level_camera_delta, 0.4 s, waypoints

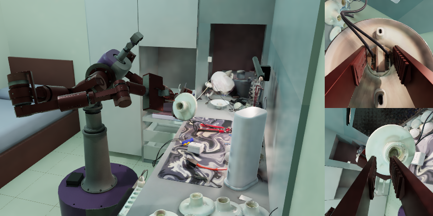R 42 411 1265, 72 37 59, 2 83 -55, 17. L 112 475 1317, 9 -14 -99, 38 -91 16, 34. Base. Camera 754, 0 34 94, 100 0 0

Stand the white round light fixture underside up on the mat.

R500500500500500500499 L527516506512496478466 B500500500
